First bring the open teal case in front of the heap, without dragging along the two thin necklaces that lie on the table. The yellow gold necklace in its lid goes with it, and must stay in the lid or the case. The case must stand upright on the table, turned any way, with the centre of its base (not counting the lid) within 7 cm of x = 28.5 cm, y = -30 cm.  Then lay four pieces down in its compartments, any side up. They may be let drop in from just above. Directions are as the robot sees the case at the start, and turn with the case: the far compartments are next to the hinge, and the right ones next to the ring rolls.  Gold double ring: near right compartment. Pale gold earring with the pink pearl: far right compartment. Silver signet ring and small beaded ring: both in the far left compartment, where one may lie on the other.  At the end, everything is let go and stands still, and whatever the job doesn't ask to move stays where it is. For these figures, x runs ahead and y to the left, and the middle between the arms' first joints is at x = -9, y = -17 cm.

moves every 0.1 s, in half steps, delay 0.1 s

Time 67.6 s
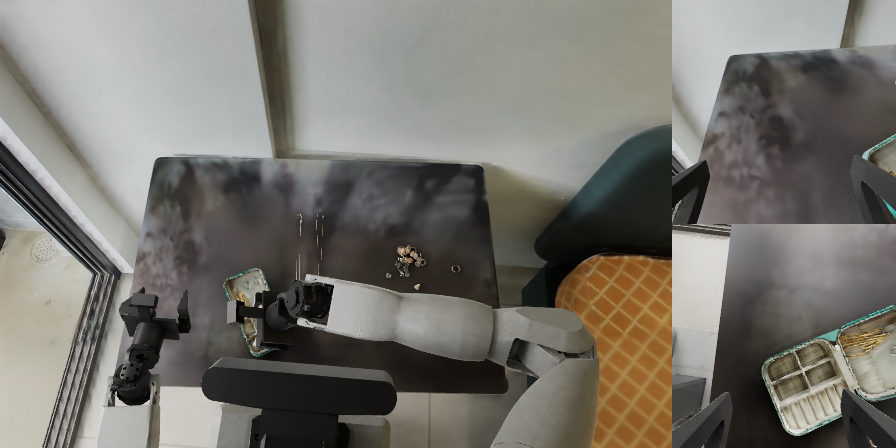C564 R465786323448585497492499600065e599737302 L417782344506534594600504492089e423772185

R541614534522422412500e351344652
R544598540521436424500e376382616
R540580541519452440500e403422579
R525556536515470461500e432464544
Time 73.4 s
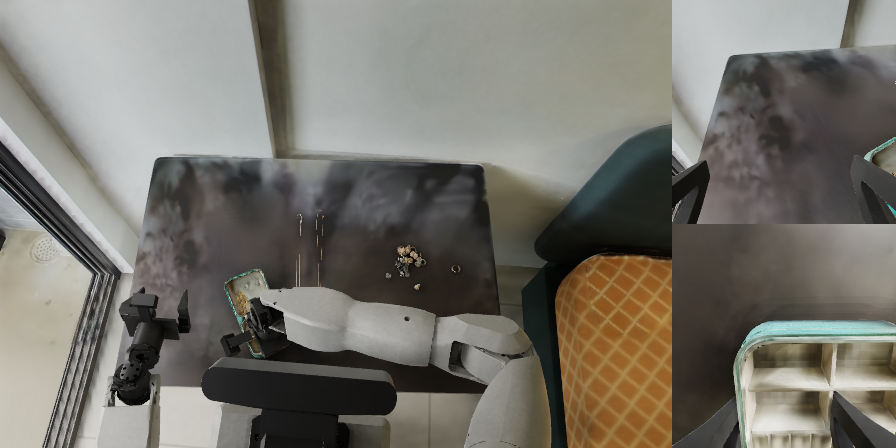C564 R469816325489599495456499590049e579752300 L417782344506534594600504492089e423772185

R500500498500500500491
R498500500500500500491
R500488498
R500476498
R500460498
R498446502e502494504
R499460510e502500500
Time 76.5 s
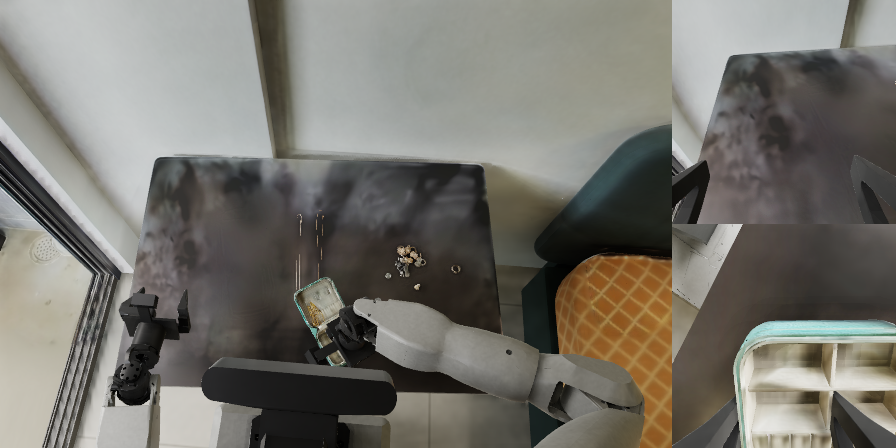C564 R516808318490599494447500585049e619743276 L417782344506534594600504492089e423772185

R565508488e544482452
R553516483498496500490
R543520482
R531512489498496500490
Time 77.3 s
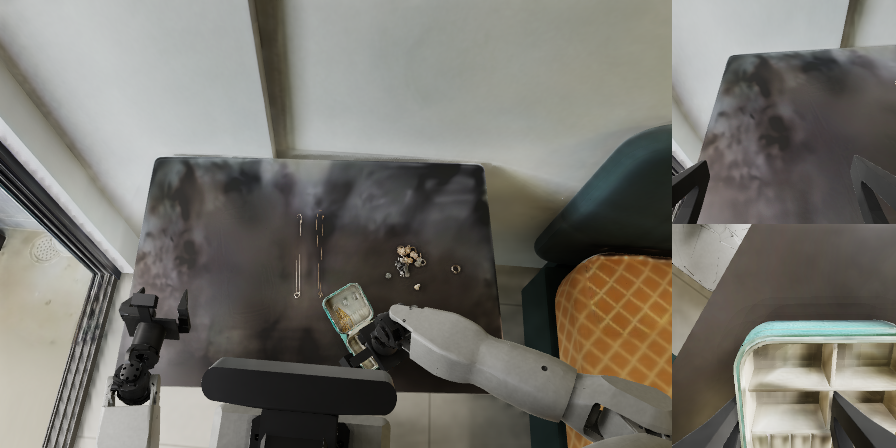C564 R531812316490599495444499583049e629738266 L417782344506534594600504492089e423772185

R502518496
R500516496
R498516498
R498510500
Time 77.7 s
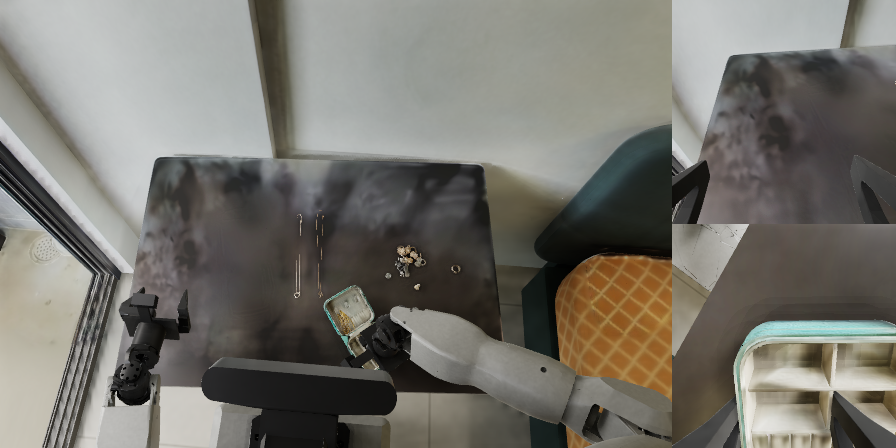C564 R532815315490599494444500583049e629738265 L417782344506534594600504492089e423772185

R496506498
R496502498
R496502500
R496502500
hold
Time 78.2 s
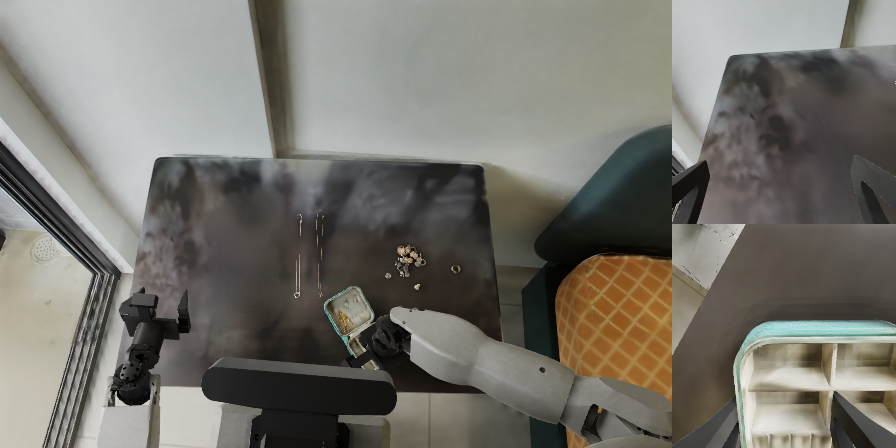C564 R532816315490599494444500583049e629739265 L417782344506534594600504492089e423772185

hold
hold
hold
R500500500500498500514
R500500500500498500509
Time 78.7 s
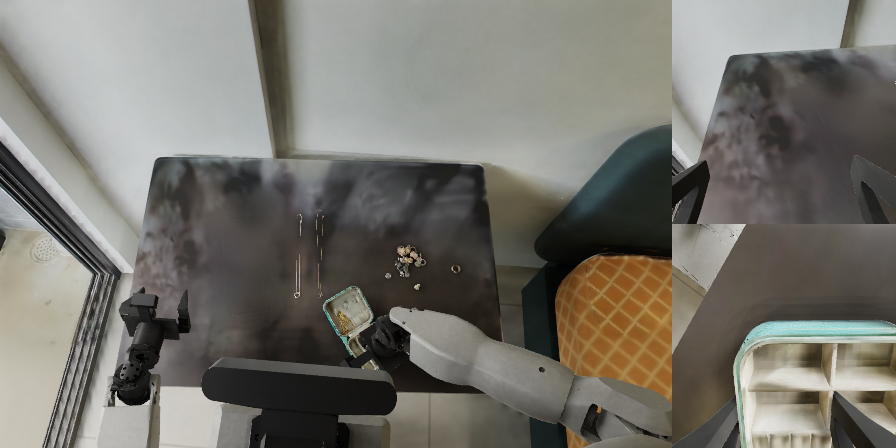C564 R532816315490599494444500583050e629739265 L417782344506534594600504492089e423772185

R500500500500500500507
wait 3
R502482502
R502466504
R520458520
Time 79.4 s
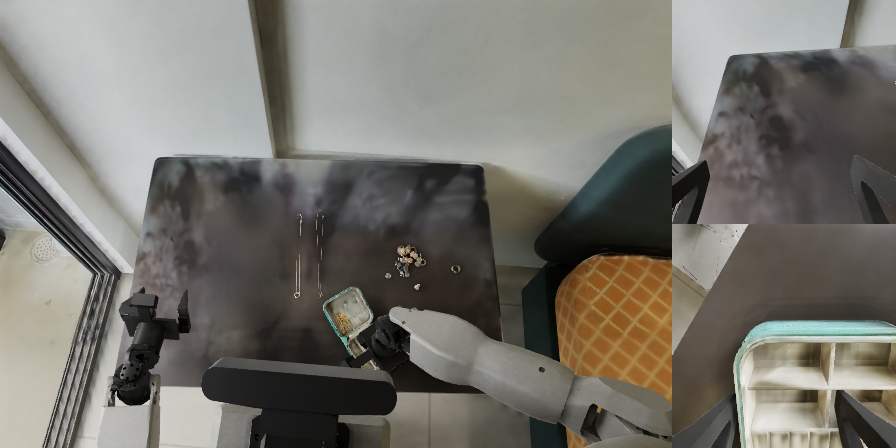C564 R531815315490599493443500582058e629738266 L417782344506534594600504492089e423772185

R538456539
R555468555
R559482559
R557490553
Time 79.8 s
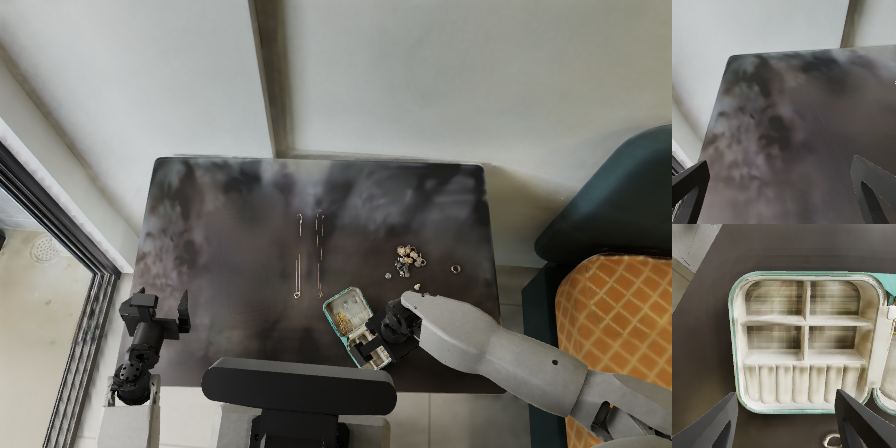C564 R537808322489599494443498582058e632734266 L417782344506534594600504492089e423772185

R555494551
R557496553500500498500
R557496557
R555496555
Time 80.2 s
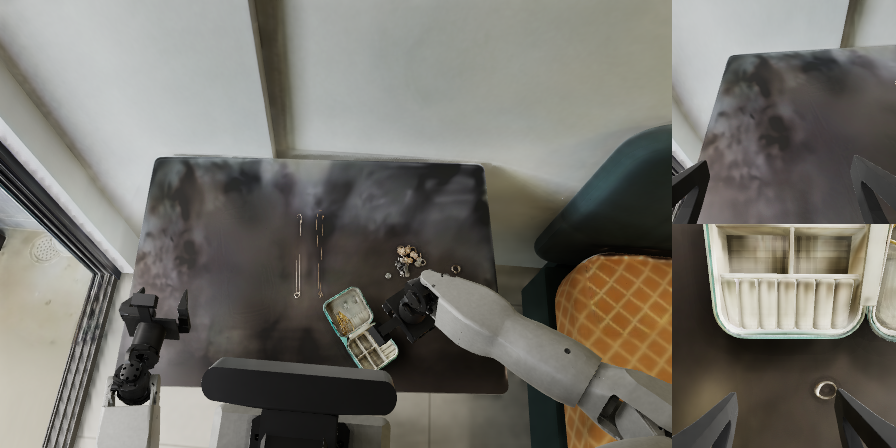C564 R547807332490599494442499582058e633731267 L417782344506534594600504492089e423772185

R555496555
R555498553
R557498555e498500504
R557500557e496502504
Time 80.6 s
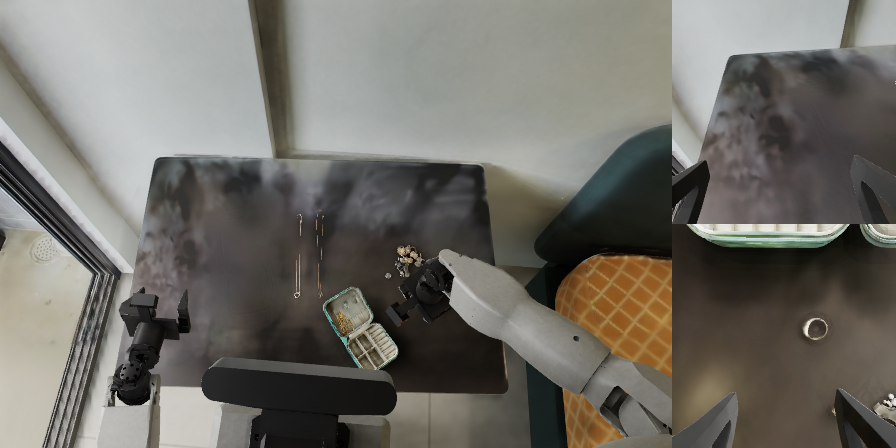C564 R557807343490599494442499582058e634729268 L417782344506534594600504492089e423772185

R553502553
R548508548500500498500
R547506550
R547502552
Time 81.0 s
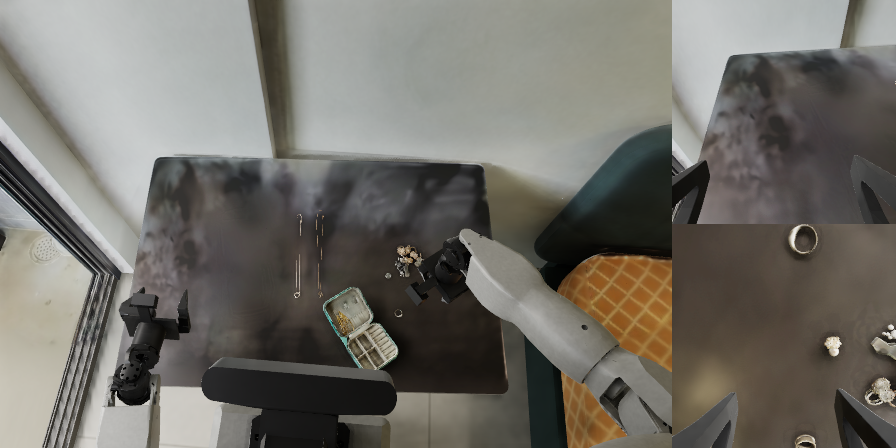C564 R568807354491599494443499582058e633728270 L417782344506534594600504492089e423772185

R547500554
R543500550
R536502541
R520502524
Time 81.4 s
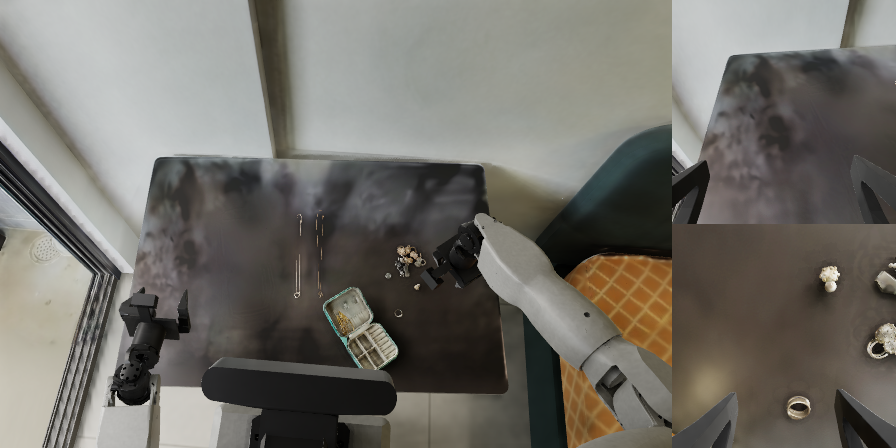C564 R577808363492600494443500582058e632728273 L417782344506534594600504492089e423772185

R514506519
R512508517
R514508519
R511506515
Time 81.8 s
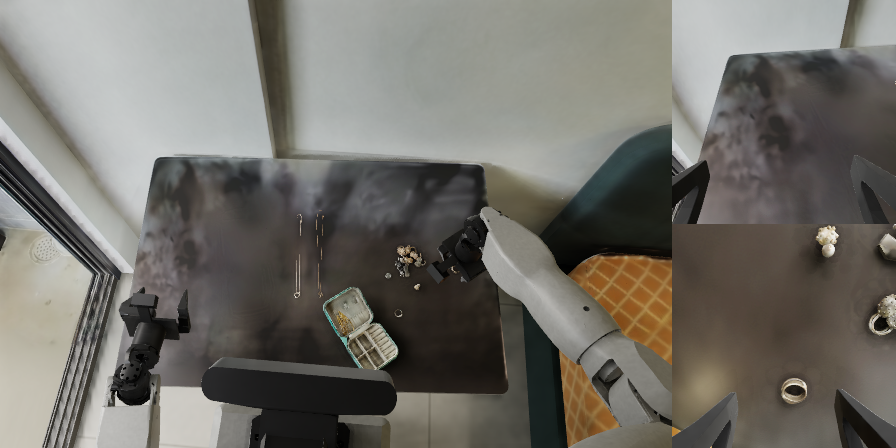C564 R580809366492599494443500582058e631729275 L417782344506534594600504492089e423772185

R509504511
R505508506
R500512504
R498514502
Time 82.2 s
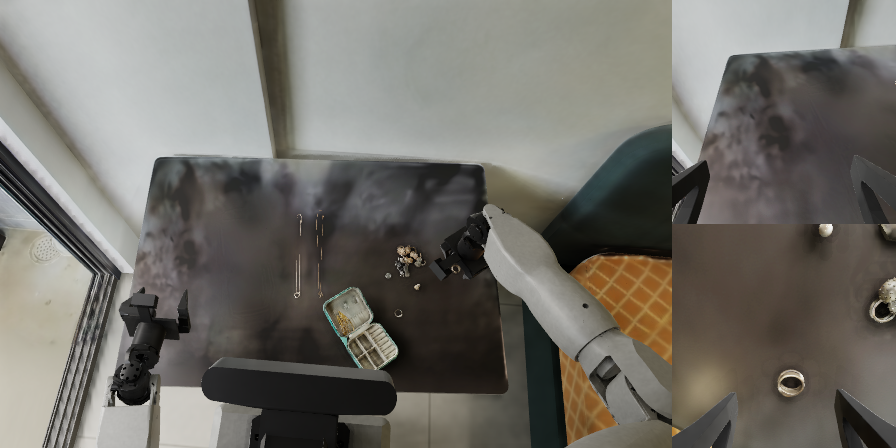C564 R582811368491599494443500582058e630729276 L417782344506534594600504492089e423772185

R498516500
R500510498
R502504498
hold
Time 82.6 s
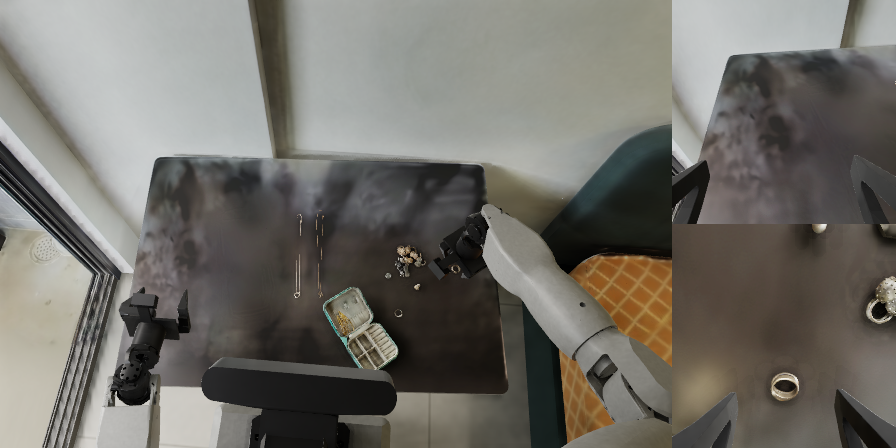C564 R581812369491599495443499582058e629730276 L417782344506534594600504492089e423772185

Re498508496
R504506502500500498476
R506514499500500498476
R506518499498500500488
R508516499
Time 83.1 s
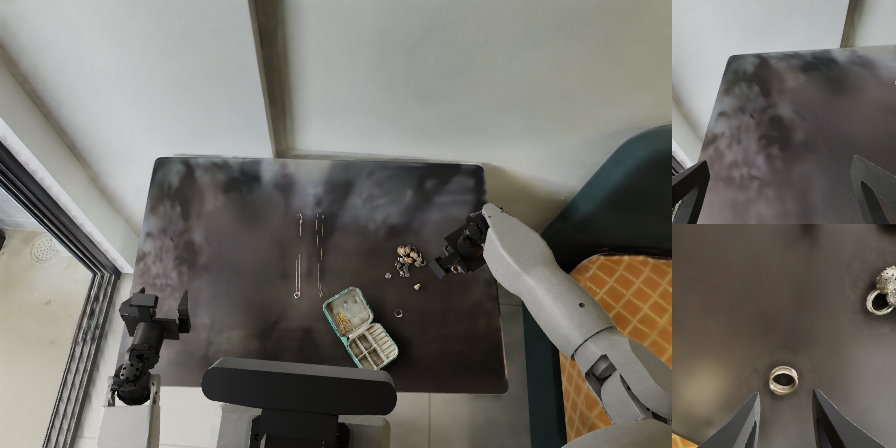C564 R582813370492600495443499582032e629731276 L417782344506534594600504492089e423772185

R510514503
R506510503
R502512502
R498516500
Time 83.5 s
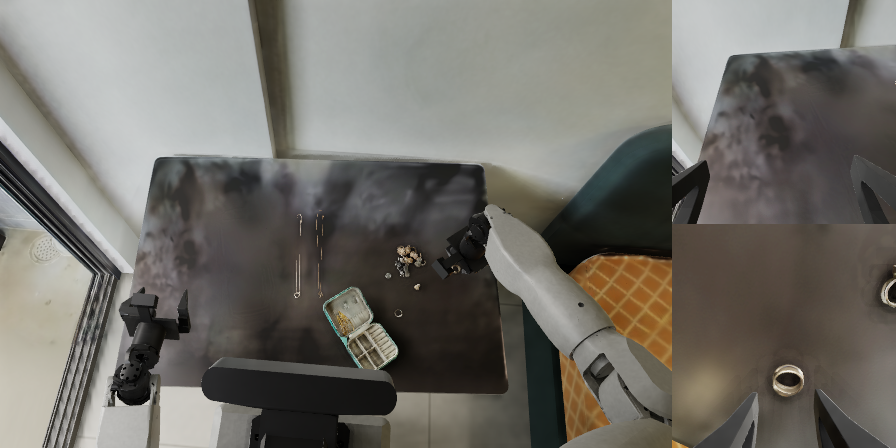C564 R584815371491599495443499582034e628731276 L417782344506534594600504492089e423772185

R498518498
R500518498
R500514498
R500512498
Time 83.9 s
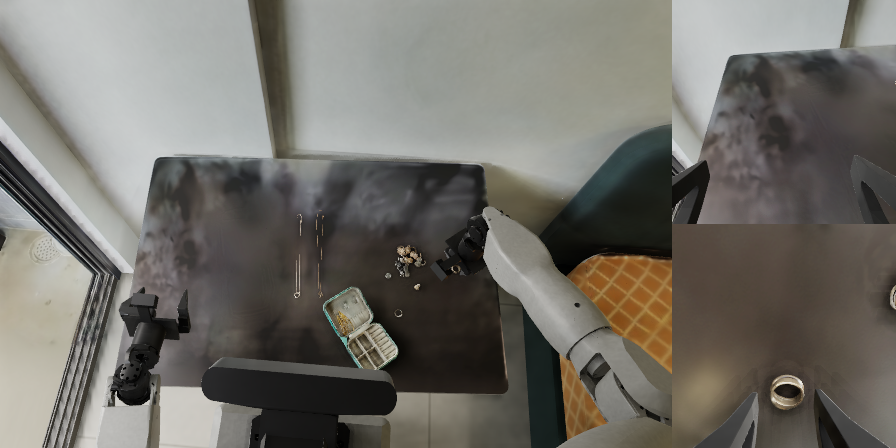C564 R584818371491599495443499582034e627732277 L417782344506534594600504492089e423772185

R500512498
R500514500
R500514500
R500510498
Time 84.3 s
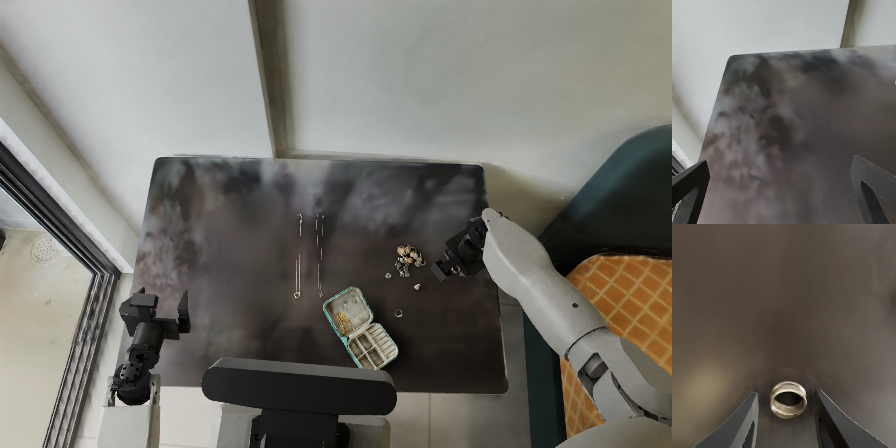C564 R584819371491599495443499582034e627733277 L417782344506534594600504492089e423772185

R500508498
R498508498
R500508498
R500508498
R500508498
R500508498
R500508498
R500500500
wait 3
R500502500500500500466
R500500500500500500466
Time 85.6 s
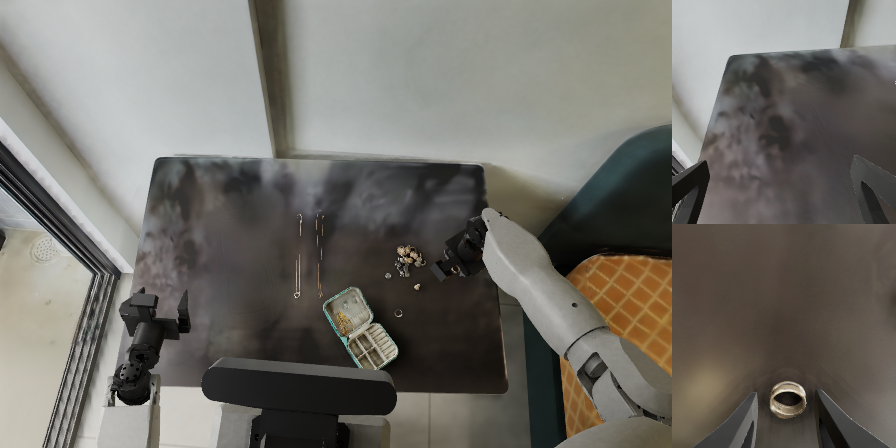C564 R584819371491599494443500582028e626733277 L417782344506534594600504492089e423772185

R498500500500500500480
R498500500500500500483
R498500500500500500483
R498500500500500500483
R498488500
R498474500
R500456500
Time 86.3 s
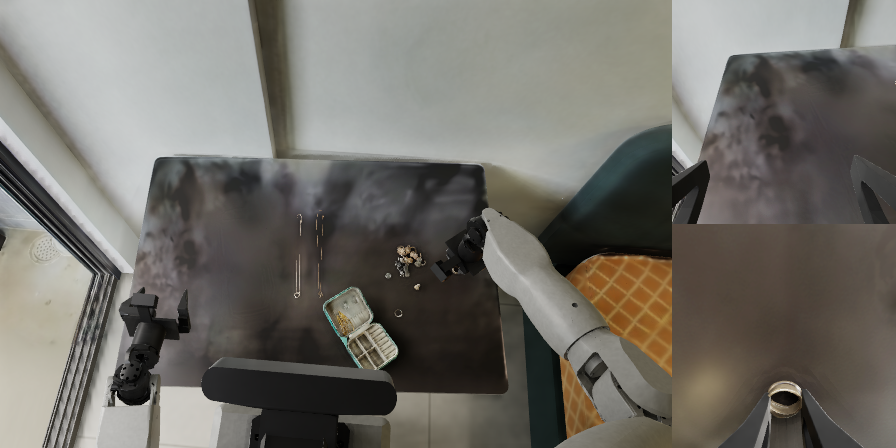C564 R584819371492599494443500582018e627733277 L417782344506534594600504492089e423772185

R502444500
R508458501
R509474507
R504492502
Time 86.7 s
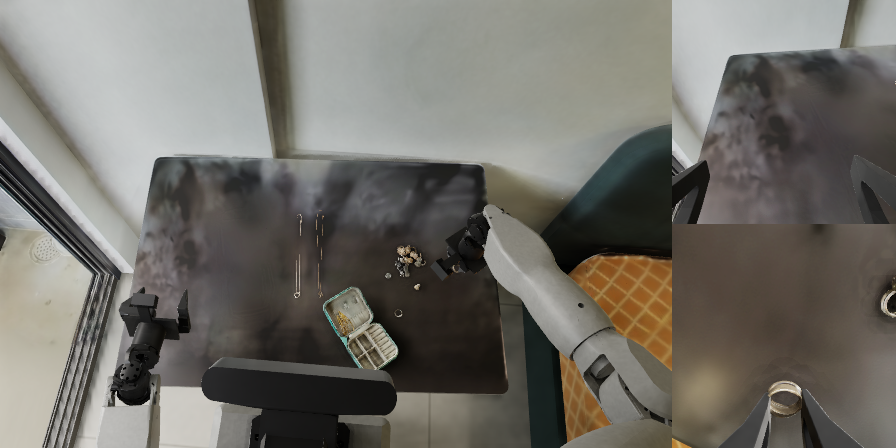C564 R584813370491599494442500582018e628731276 L417782344506534594600504492089e423772185

R502496498
R502494500
R502494500
R500496500
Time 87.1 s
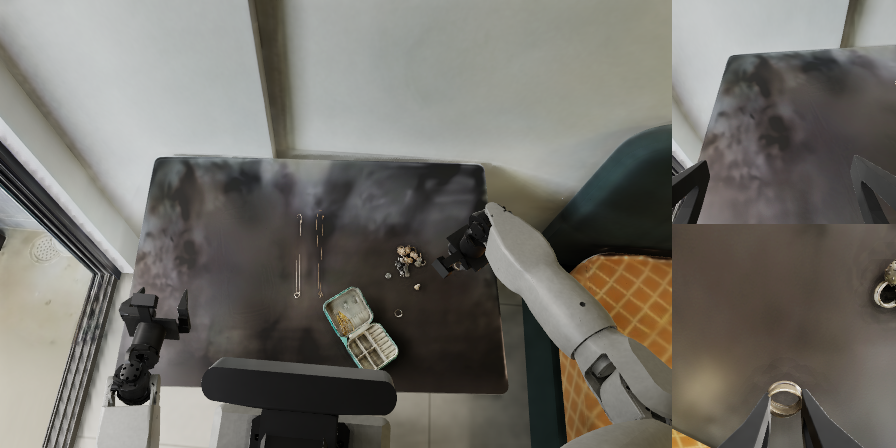C564 R584813370492599494443500582018e628731276 L417782344506534594600504492089e423772185

hold
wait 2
R489496487
R476494474
R458492458
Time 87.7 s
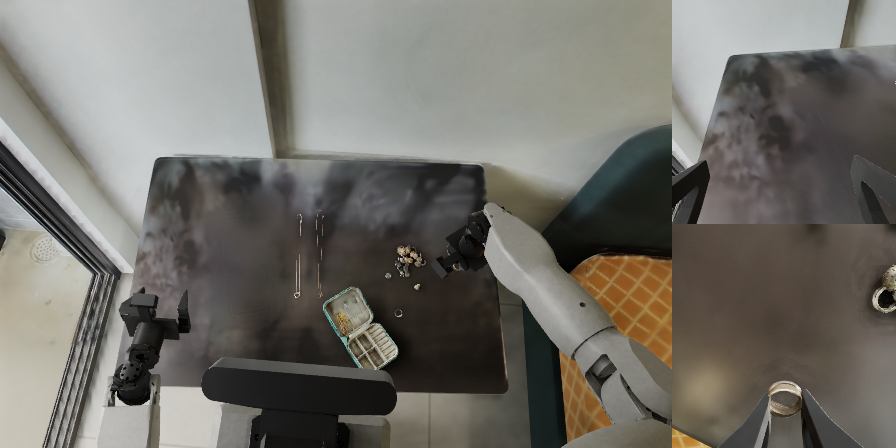C564 R582811369492600495443500582018e629731276 L417782344506534594600504492089e423772185

R453496448
R468502457
R468504457
R462500453
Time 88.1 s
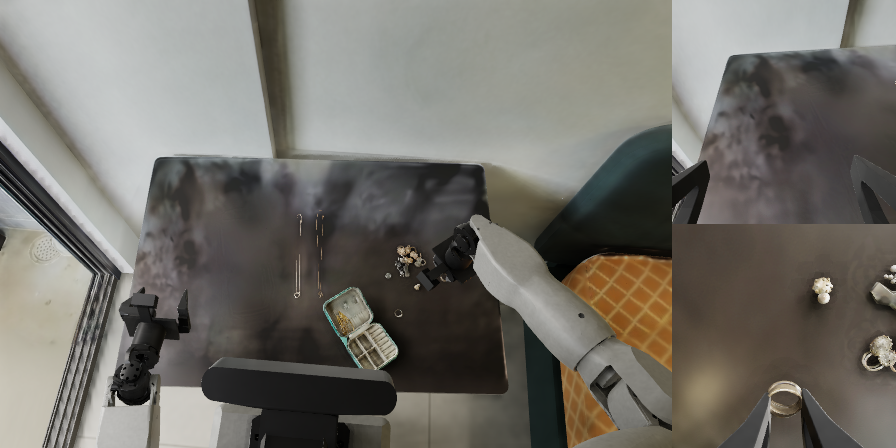C564 R574810362491599495443499582018e631730272 L417782344506534594600504492089e423772185

R451498442
R466500461
R468502461
R464500457
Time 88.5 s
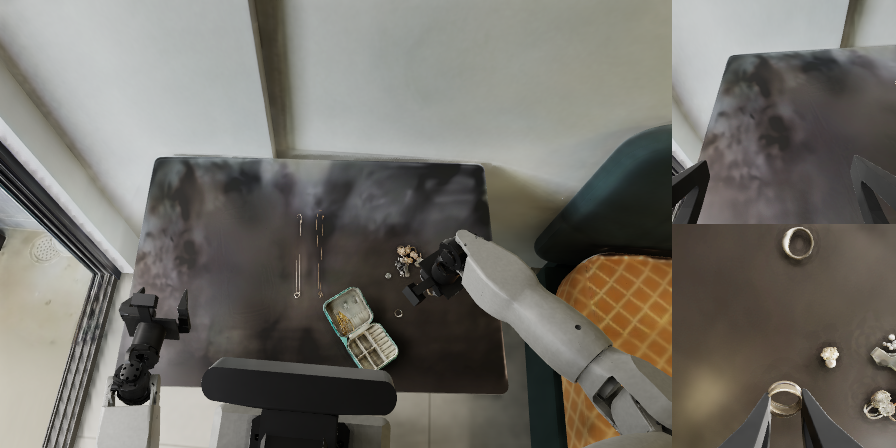C564 R565810353491599494443499582018e632731270 L417782344506534594600504492089e423772185

R451498444
R464502461
R466504461e497516484
R460502457e496518482
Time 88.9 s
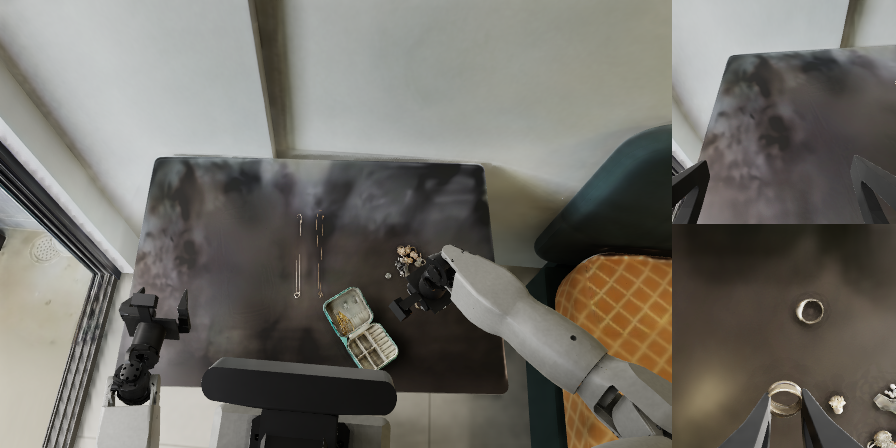C564 R558809345491599494443500582018e632732267 L417782344506534594600504492089e423772185

R445502443
R460504455
R462502459
R458500460
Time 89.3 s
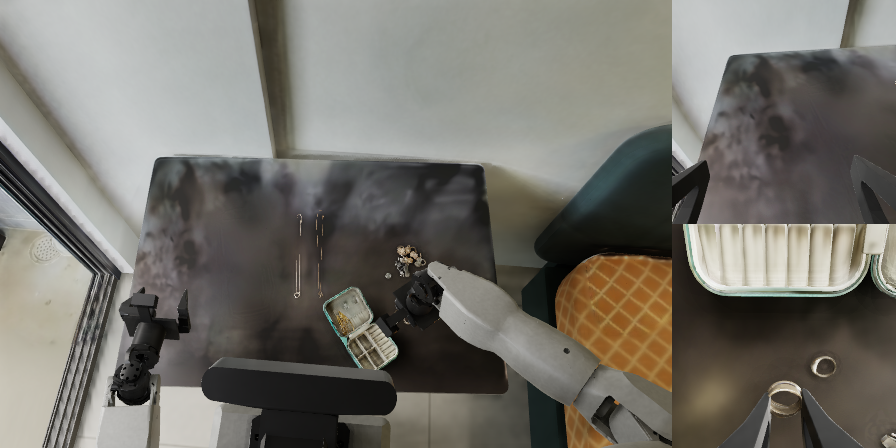C564 R550810336491599494443500582018e632735265 L417782344506534594600504492089e423772185

R445500447
R460502461
R462506459
R463502463
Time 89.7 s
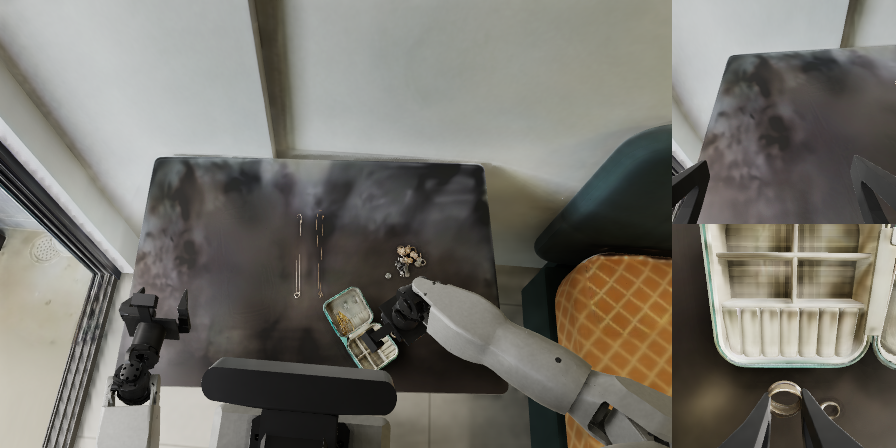C564 R542809328491599494443500582018e631737264 L417782344506534594600504492089e423772185

R460500461
R469502471
R476504476
R480504482
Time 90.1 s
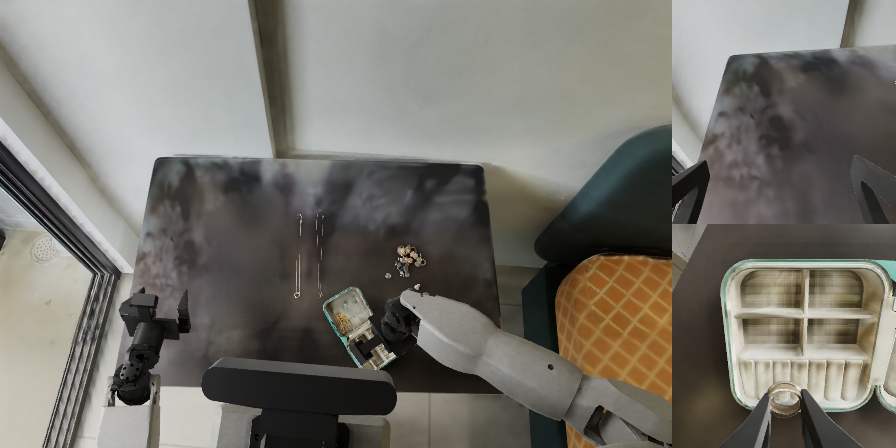C564 R536809322491599494443500582018e629739264 L417782344506534594600504492089e423772185

R480502482
R482504483
R485504485
R491502491
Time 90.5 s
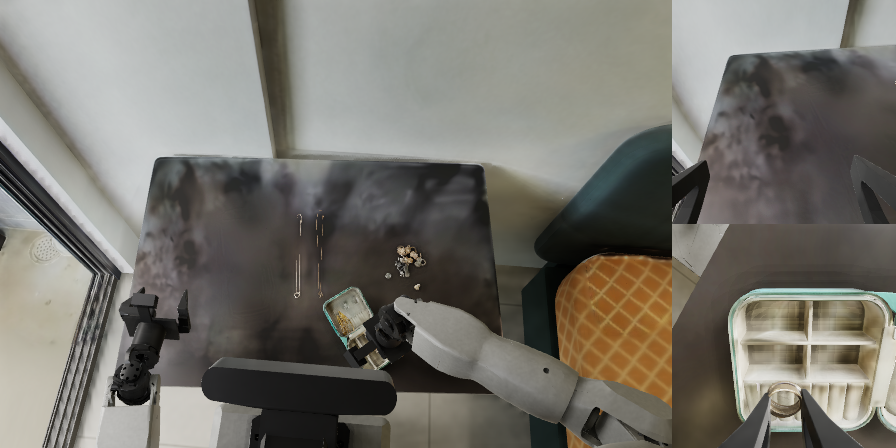C564 R533810319491599494443500582018e629740264 L417782344506534594600504492089e423772185

R491506495
R493512495
R493516495
R493514495
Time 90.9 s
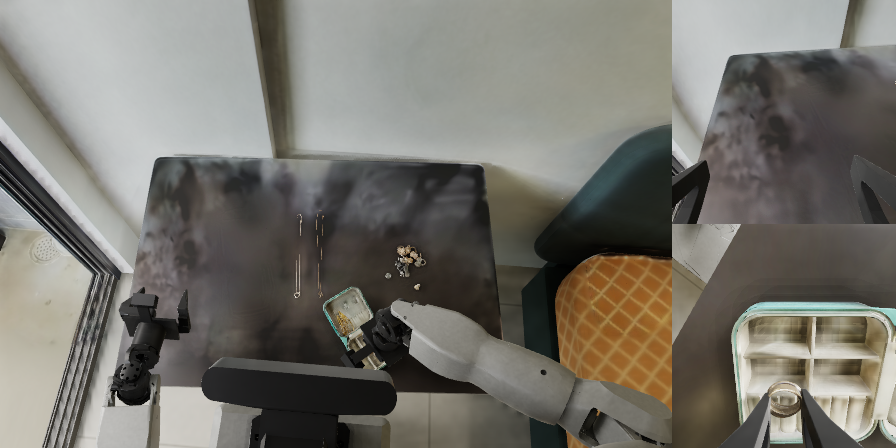C564 R532810317491599494443500582018e628741264 L417782344506534594600504492089e423772185

R498510498
R500506502
R502504502
R502504502
R502504502
hold
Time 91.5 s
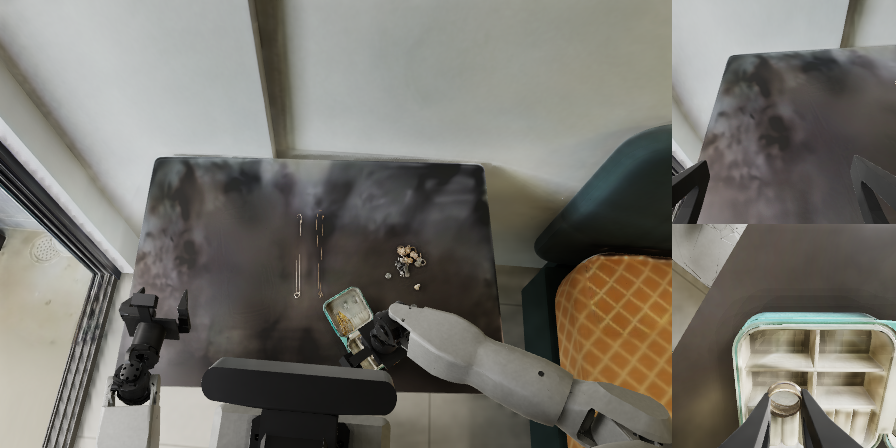C564 R531812317491599494443500582018e627742264 L417782344506534594600504492089e423772185

hold
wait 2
R500500500502502500514
R500500500500502500509
R500500498500500500508
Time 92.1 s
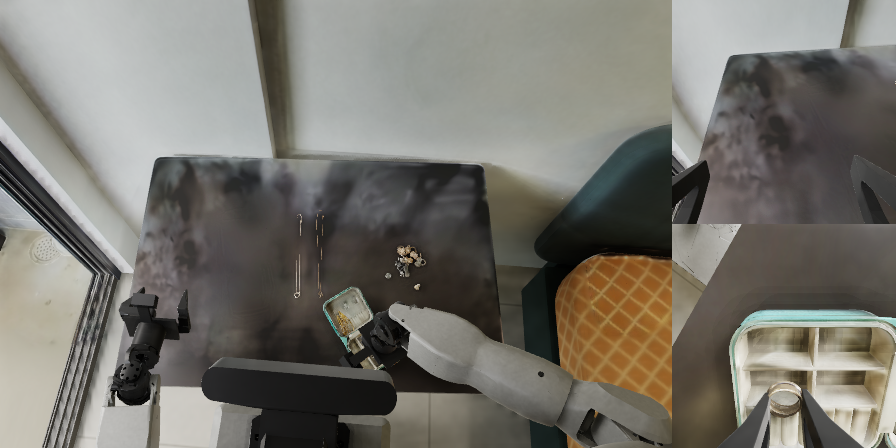C564 R531812317492600495443499582022e627742264 L417782344506534594600504492089e423772185

R498498500
hold
hold
R503484508
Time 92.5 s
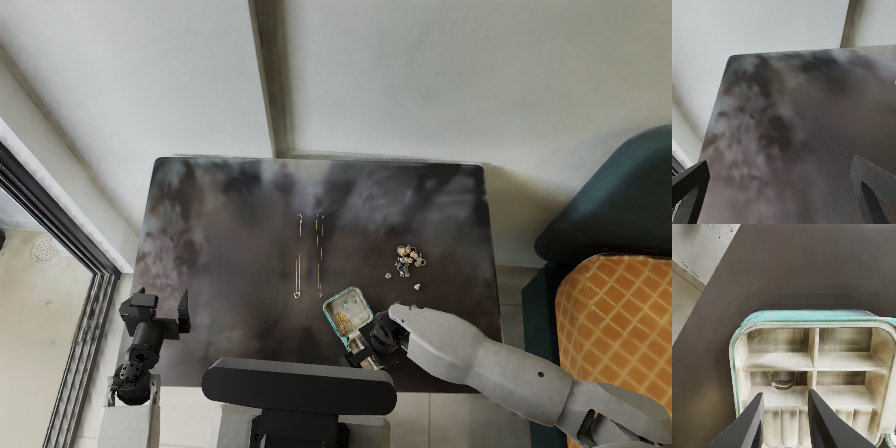C564 R531812317492600495444499583027e628742264 L417782344506534594600504492089e423772185

R507468513
R523470536
R537476557
R537488553
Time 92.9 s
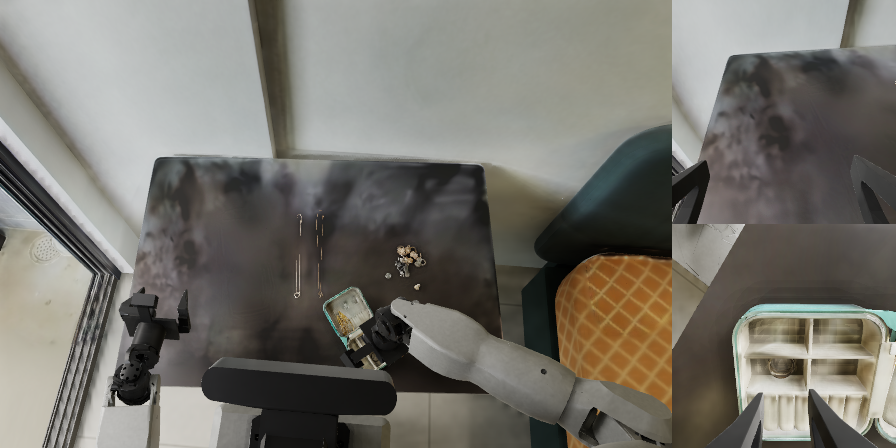C564 R533809319491599494443500582027e628741264 L417782344506534594600504492089e423772185

R539496551
R539498553
R546498564
R535496553
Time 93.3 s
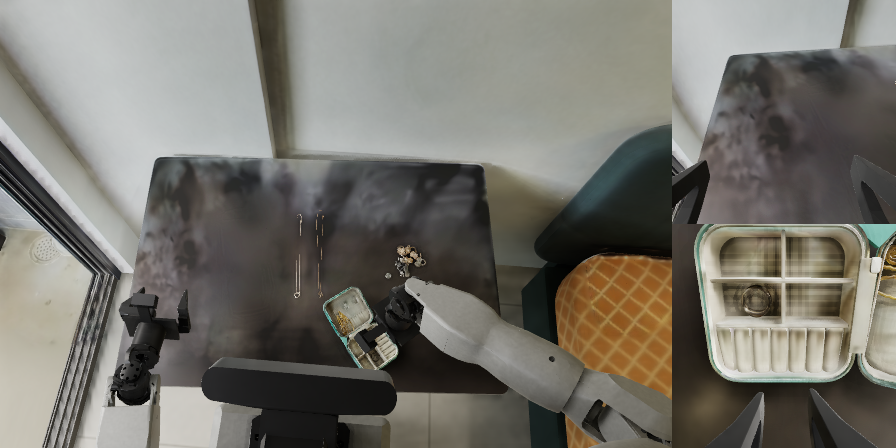C564 R540808329491599494443500582027e629738266 L417782344506534594600504492089e423772185

R533496553
R537500555
R544502564
R533498553
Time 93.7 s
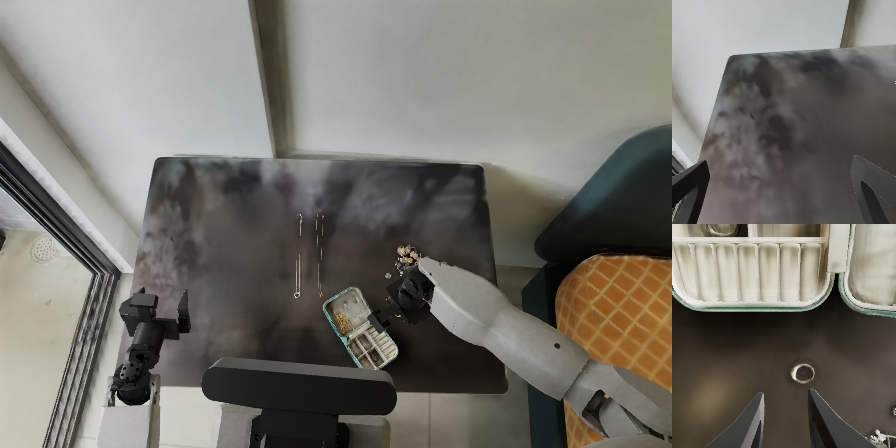C564 R548808340492599494443500582027e629736269 L417782344506534594600504492089e423772185

R529498552
R529502550
R531504551
R521502536
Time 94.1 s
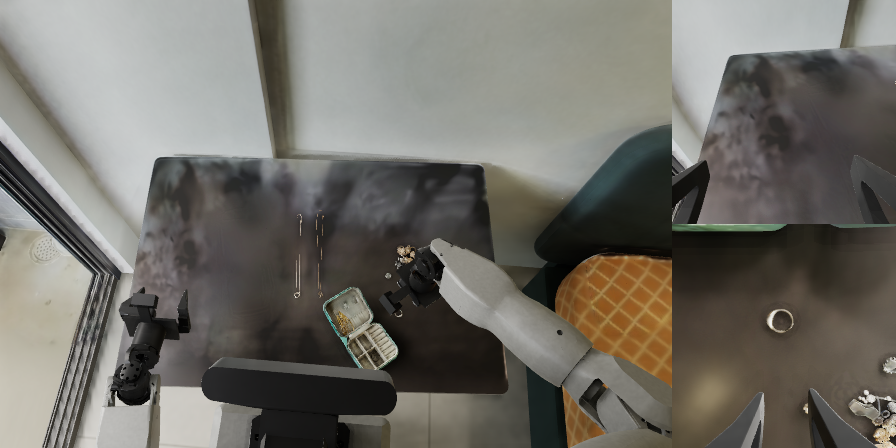C564 R554809349492600494443500582027e628736271 L417782344506534594600504492089e423772185

R515502529
R512508525
R512510525
R512508521
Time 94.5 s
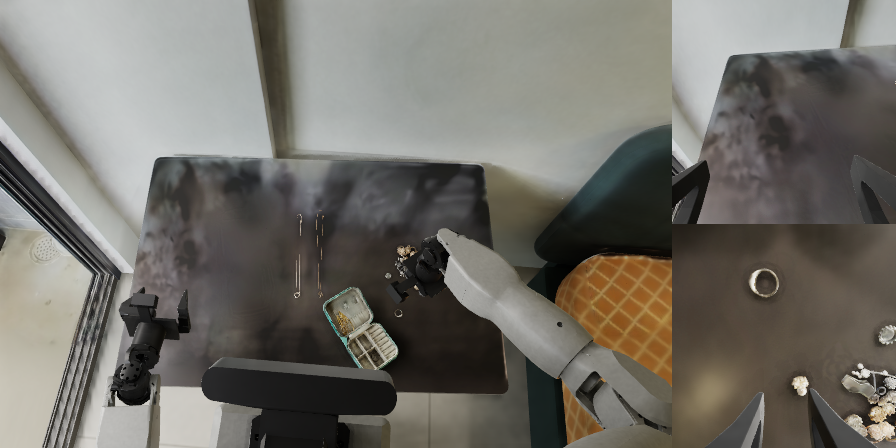C564 R558810355492600494444500583027e627736273 L417782344506534594600504492089e423772185

R505502516
R501506510
R499510506
R500514504
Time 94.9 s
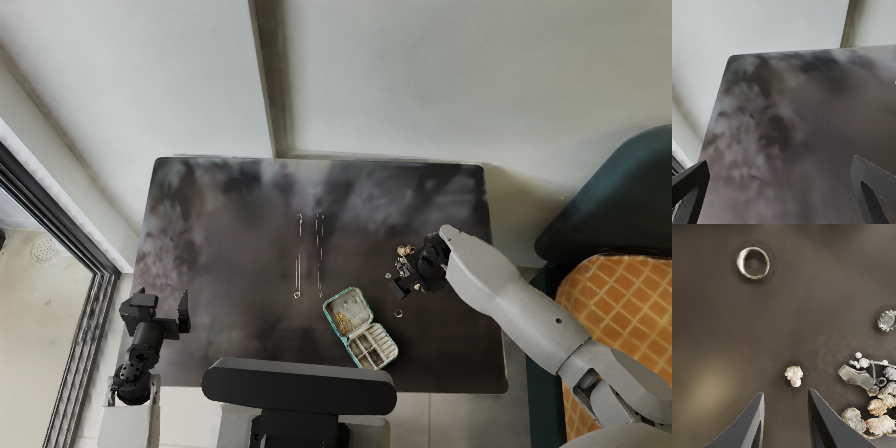C564 R559811357492600494444500583027e626736274 L417782344506534594600504492089e423772185

R500516500
R500512500
R498506500
hold
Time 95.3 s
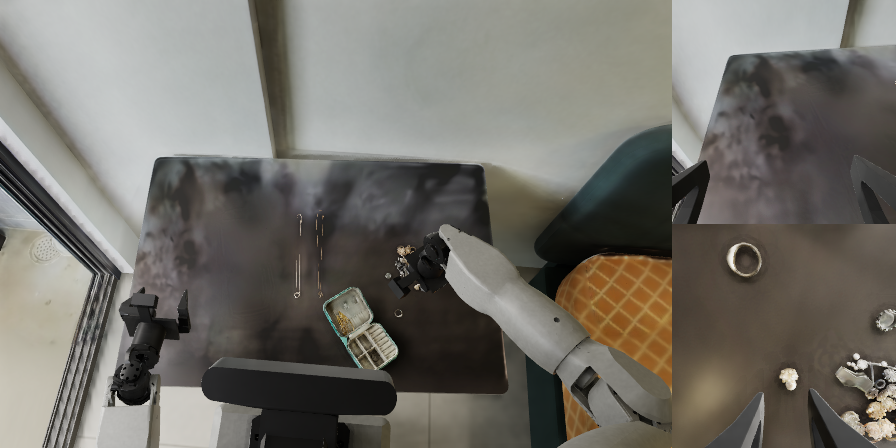C564 R559813358492600495444500583027e625736275 L417782344506534594600504492089e423772185

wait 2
R500508502
R500512500
R500516498
R498518496
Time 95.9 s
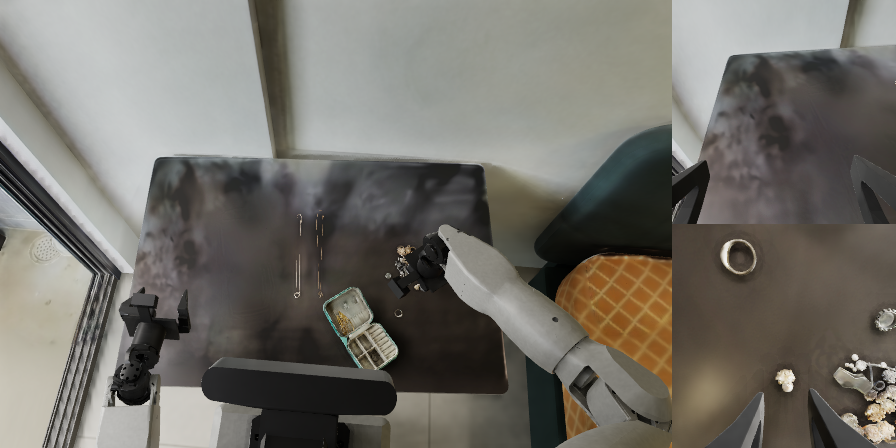C564 R559814359492600495444499583027e625737275 L417782344506534594600504492089e423772185

R498514496
R498512496
R500514498
R502516500
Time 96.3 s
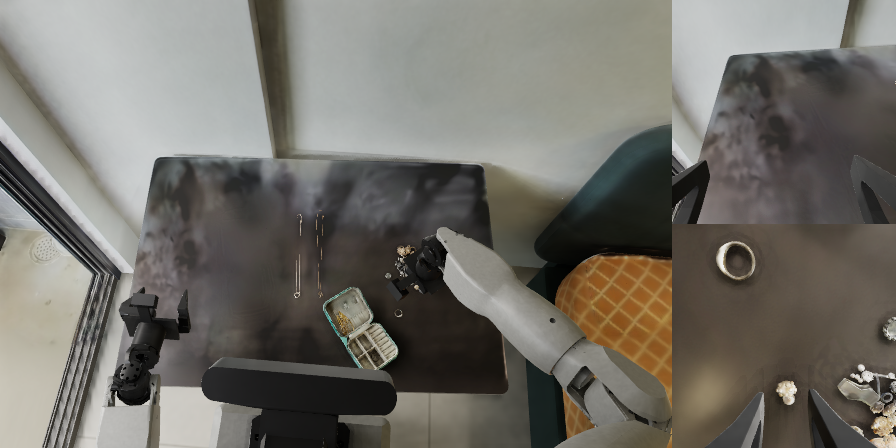C564 R558816359492600495444499583027e624738275 L417782344506534594600504492089e423772185

R500520498
R498512498
R498510498
R500510498
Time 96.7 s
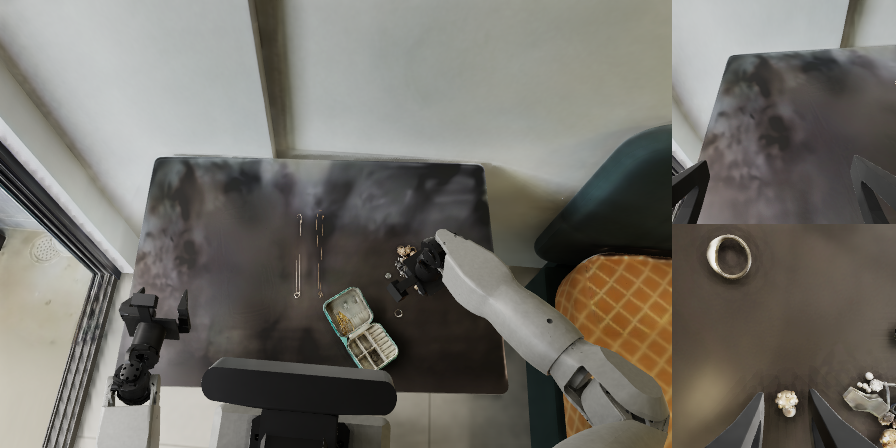C564 R558819359492600495444499583027e624739275 L417782344506534594600504492089e423772185

R502510498
R500506496
R500504496
R500504496
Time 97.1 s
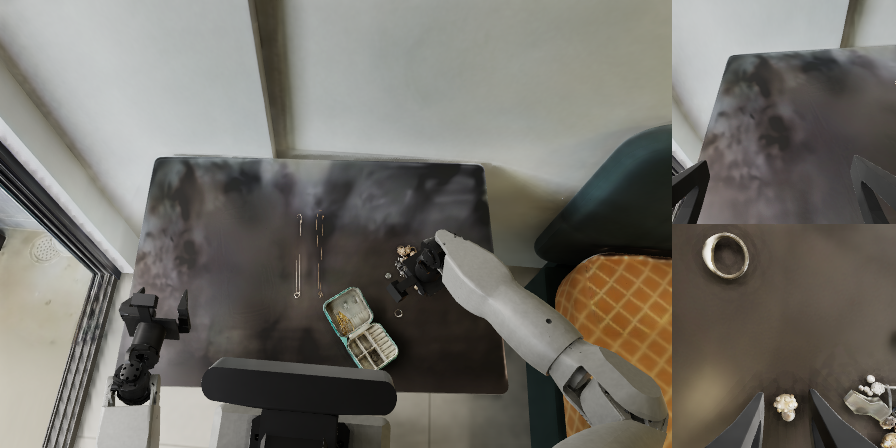C564 R558820359492600495444499583027e624739275 L417782344506534594600504492089e423772185

R500504498
R500504498
R500504498
R500504496
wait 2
R500502498500498500474
R500502498500498500474
R496502502502500502487
R500500498500500500495
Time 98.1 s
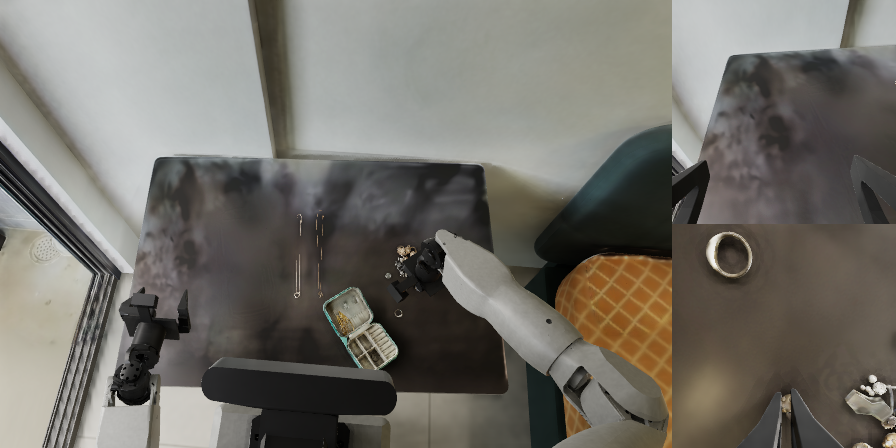C564 R559819359492600495443499582008e624739275 L417782344506534594600504492089e423772185

R502498496498500500492
R502498496498500500491
R502498496498500500491
R502486496
R504472496
R502454500
R502440504
